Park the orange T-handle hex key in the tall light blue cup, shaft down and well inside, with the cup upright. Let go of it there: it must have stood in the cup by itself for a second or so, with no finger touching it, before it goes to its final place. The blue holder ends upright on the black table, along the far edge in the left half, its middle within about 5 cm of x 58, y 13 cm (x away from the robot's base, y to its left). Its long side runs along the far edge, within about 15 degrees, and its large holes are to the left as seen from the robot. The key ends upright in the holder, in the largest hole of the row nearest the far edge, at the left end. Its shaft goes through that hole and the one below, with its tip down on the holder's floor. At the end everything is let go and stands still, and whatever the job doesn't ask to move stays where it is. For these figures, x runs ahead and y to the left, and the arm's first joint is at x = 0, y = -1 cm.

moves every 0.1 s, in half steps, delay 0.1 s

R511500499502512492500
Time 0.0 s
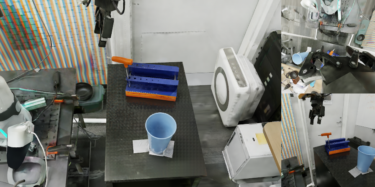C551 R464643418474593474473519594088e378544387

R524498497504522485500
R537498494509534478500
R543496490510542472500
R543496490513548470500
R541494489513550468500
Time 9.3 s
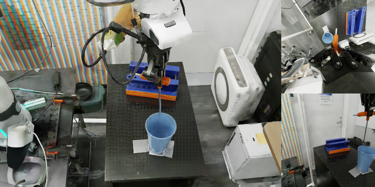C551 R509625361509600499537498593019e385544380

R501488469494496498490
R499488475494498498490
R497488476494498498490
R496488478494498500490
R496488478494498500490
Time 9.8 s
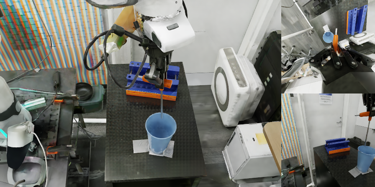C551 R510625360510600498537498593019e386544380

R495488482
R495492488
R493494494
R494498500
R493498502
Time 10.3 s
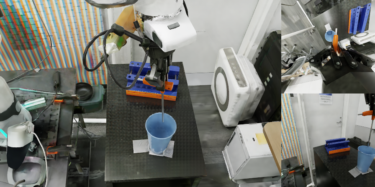C551 R511624357510599496536500593019e386544380

R493498504
R493498504
R495498503
R497498503
hold
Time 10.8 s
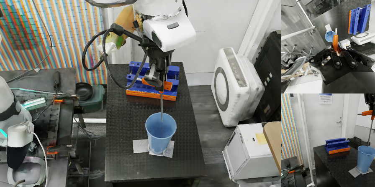C551 R510624357509599496536500593019e386544380

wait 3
R493530504499500496490
R488560507496500491490
R488558505496500491490
R482574505496500486490
R482580505495502482490
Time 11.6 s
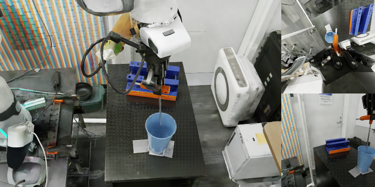C551 R509631358511599495535501594019e384544380

R479586506493502481490
R475594507494502479490
R475594507494504477490
R477588506494506477490
R480564503495506482490
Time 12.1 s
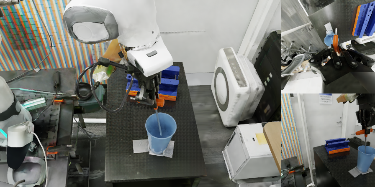C551 R507645358521598492533501594019e382544380

R483552501496506484490
R489542501496506484490
R492538500496506484490
R492536500498506487490
R492532500498506487490
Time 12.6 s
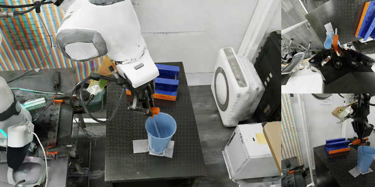C551 R505655359527596489533501594019e381544381

R494526498499506489490
R496524499499506489490
R498524499499506489490
R500524500499506489490
R500524500500506492490
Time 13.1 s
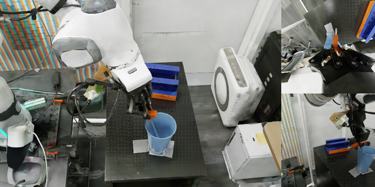C551 R504659359532594488533501595019e381544381

R501520498500506494490
R502514499502506494490
R505510497502506494490
R505508497502506494490
R505508497502506494490
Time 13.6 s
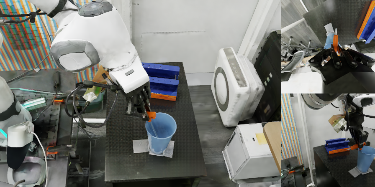C551 R503661359533594487533502594019e382544381

R504508499501506496490
R502508499501506496490
R502506501
hold
hold
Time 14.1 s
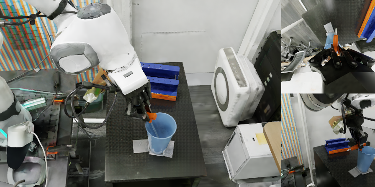C551 R504662359534593487535500594019e382544381

hold
hold
R500498500500500500525
R501498498500500500525
R500498500500500500525
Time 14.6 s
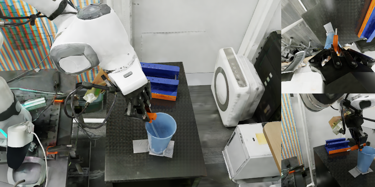C551 R504662359535593487536500593024e382544381

R500498500500500500516
R489470503500500500507
R479442506
R473418536502496507500
R468404568503494511500
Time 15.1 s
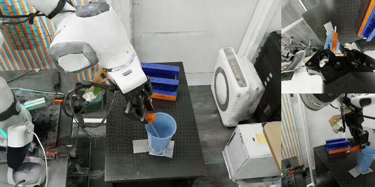C551 R503659359535593486536501593044e380544382

R480428596506490514500
R493458610508488517500
R502490613509488519500
R505506583510492517500
R514514581509492519500
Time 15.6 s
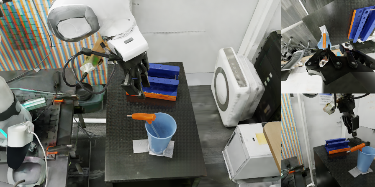C551 R501649374530595488530503595044e372545384

R519518585510492522500
R523518599510490524500
R520514583509492519500
R520514587509492519500
R519514591511492520500
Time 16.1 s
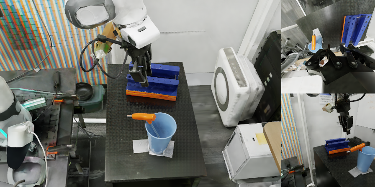C551 R503652387522597491525503597044e379544384

R520516602510492522500
R517512584509494519500
R518514589509494519505
R519516593508492521505
R520516604510492524500
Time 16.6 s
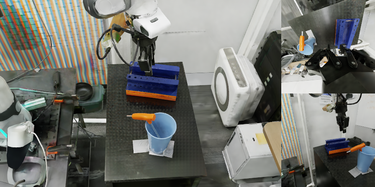C551 R507654401513599494519503598050e389545385

R516512586509494519500
R516522588509494519500
R514534587508496517500
R513540591508496517500
R508534579508496517500
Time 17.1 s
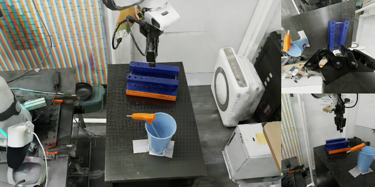C551 R509658413507600497515502599050e398546386

R507534569506498514500
R504532557505500512500
R502530551505500510500
R501528546504500507500
R503524540505500506500
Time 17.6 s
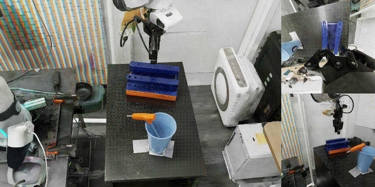C551 R510664422503600498513502599050e406548388

R504520537
R505516533
R506516531
R506514531
R506516531
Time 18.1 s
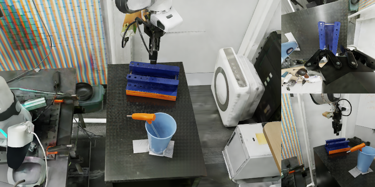C551 R511668426501600499514501599050e409549389

R505512526
R504508522
R503504518
R502502515
R502500513
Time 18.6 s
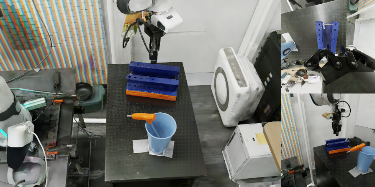C551 R511669428501600500514500599050e411550389

R500500508
hold
hold
R497500495
R497498497
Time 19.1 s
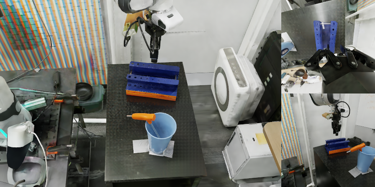C551 R512670430501600500513500599050e412550390

R496498499
R496498501
R496498501
hold
hold
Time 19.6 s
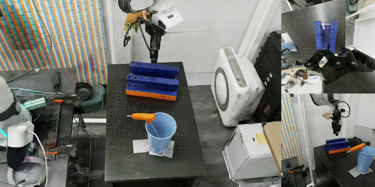C551 R511670430501600500514500599050e412550390

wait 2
R502522499
R502544499
R504566499
R506582500
R507578498499498498495
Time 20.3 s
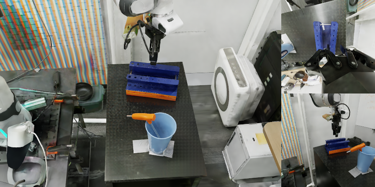C551 R511674430499600500514500599050e414551390

R507566498499498498495
R507546496497498495493
R507532496498498493500
R507518496498498493500
R506512495498498493500
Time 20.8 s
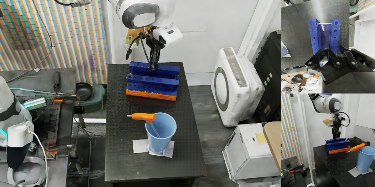C551 R511683430497600501514499599041e420554391

R506508495498498493500
R506508495498498493500
R506508495498498493500
R504508495497498495500
R501508496497498495460
R501506496497500497460
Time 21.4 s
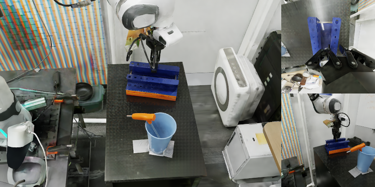C551 R512684430499600501513499599039e420554391

R501504498499502498461
R500500500498502499472
R500500500500502500474
R498500499500502500474
R498500499500502500474
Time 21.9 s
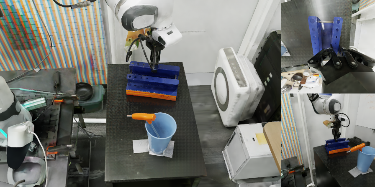C551 R512685429500600500513500599026e420554391

hold
hold
hold
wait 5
R501484498500504500490
R502468499500508500490
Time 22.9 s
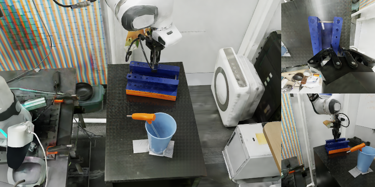C551 R512685429500600500514500599026e420554391

R510466495500522500490
R517464492500534500490
R526464491500544500490
R531464493500548500490
R535464494499550502490
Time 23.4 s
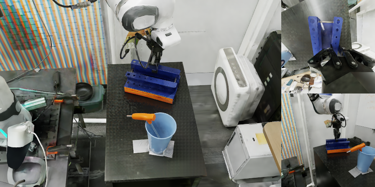C551 R513684428501600500531500595026e420554391

R537468496499550502490
R538472499501552502490
R540476499501552502490
R540480499501552502490
R541482502501552504490
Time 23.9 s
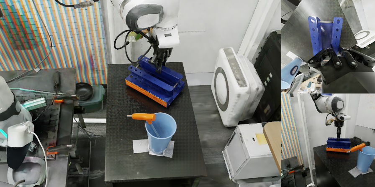C551 R518682425502600499561500580026e421555391

R541484502503552505490
R541484504503552505490
R543484504503552503490
R541484504503554503490
R540486505503554503490
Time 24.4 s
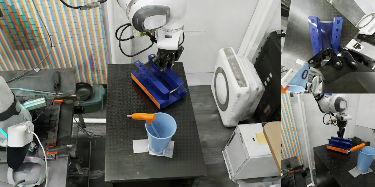C551 R523682423502600498583499555026e424556391

R540486505505554506490
R540486505505554506490
R540486505505554506490
R540488507505550504490
R537490509505546504490
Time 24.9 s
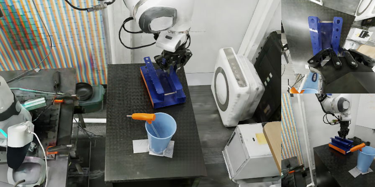C551 R528683421502600498598499521026e427559393

R530490513505534504490
R523494515505522504490
R516496515505512506490
R514500517505508506490
R514504517505506506490
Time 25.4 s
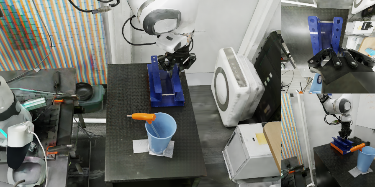C551 R531684420502600497600498507026e429560393

R514504517505506504490
R512502516505504504490
R511502514505504504490
R511502514505502504490
R511502514507502504490
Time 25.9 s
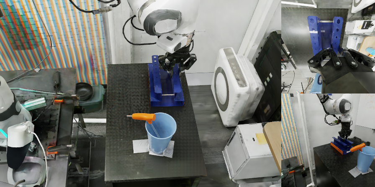C551 R531684420502600497600498505026e430561394

R511502514507502504490
R511502514505502504490
R507502510
R502502507
R499502504
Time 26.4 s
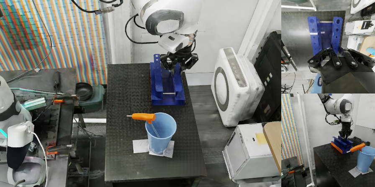C551 R533684422501600500600499502026e430561394

R496502499
R496502499
R494502498
R494502498
R494502498499496502520
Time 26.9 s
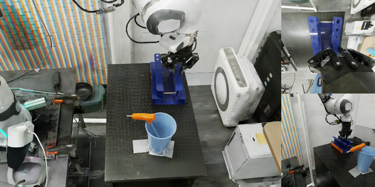C551 R533684423501600500600499503026e431562394

R494502498499496502520
R494502498499498502520
R499500498500500500512
R502494499
R502490499
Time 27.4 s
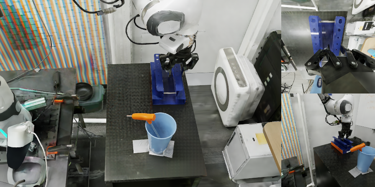C551 R532686422499600500600501504046e431562394

R502490499
R502492499
R501494498
R498494499
R496496499
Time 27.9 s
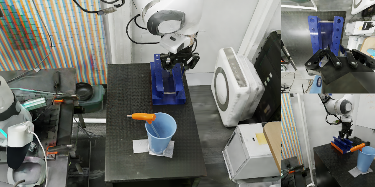C551 R533685422500600500600500504046e431562394

R496496499
R496498499
R496498499
R494470498
R494442498
R493404494500498500500
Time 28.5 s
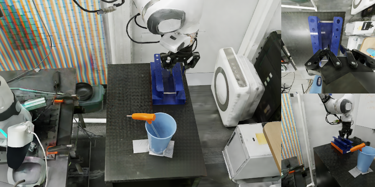C551 R533684422500600500600500504046e430561394

R492374491498494499500
R479370467495482496500
R464380444490470493500
R452414423486460492500
R442448408482456491500
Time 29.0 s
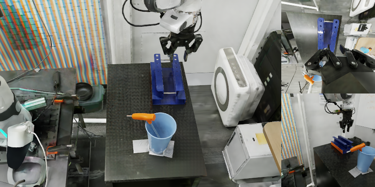C551 R531662419502600499599498512046e420555391

R448478422483464493500
R450490421484462491500
R454490422485460487500
R465494434487466488500
R461488428485464487500
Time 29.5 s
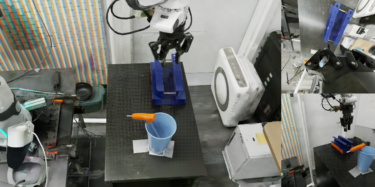C551 R521656405507599492593496537046e406548386

R456484423484458485500
R465486435485464487500
R459484432485462487500
R457482427486460485500
R466486438487466488500
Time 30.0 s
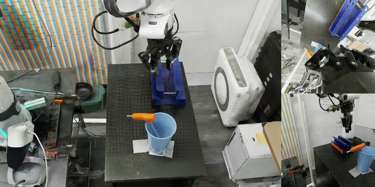C551 R515653395513598487584495554046e396546383

R460484430486462485500
R457480425484458485500
R466484438485464487500
R461482432485462487500
R458480429486458485500
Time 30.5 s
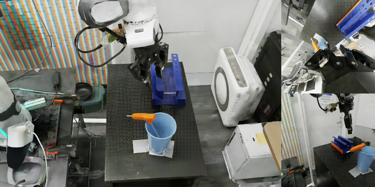C551 R508651383522596485571495571046e383544380

R467484440487464488500
R465482435486464485500
R466482438485464487500
R467484440485464487500
R478498448487470488500
